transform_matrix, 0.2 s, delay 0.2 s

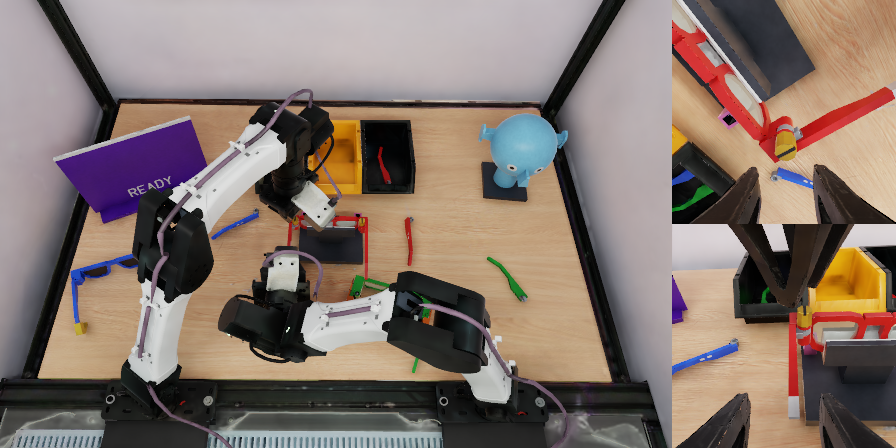R 244 83 118, 96 1 -27, 1 -100 -2, 36. L 335 71 145, -1 1 -100, -82 57 2, 28. Camera -164 -6 964, 50 -1 -87, 0 -100 1
right matrix: 0.275 0.006 0.962 0.244 -0.019 -1.000 0.012 0.083 0.961 -0.022 -0.274 0.118; gripper: 0.036
left matrix: -0.570 -0.821 -0.013 0.335 -0.822 0.570 0.010 0.071 -0.001 0.016 -1.000 0.145; gripper: 0.028

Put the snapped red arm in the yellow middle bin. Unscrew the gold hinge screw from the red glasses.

right matrix: 0.251 -0.007 0.968 0.245 0.006 -1.000 -0.009 0.077 0.968 0.008 -0.251 0.112
left matrix: -0.570 -0.821 -0.014 0.335 -0.822 0.570 0.010 0.071 -0.001 0.017 -1.000 0.144
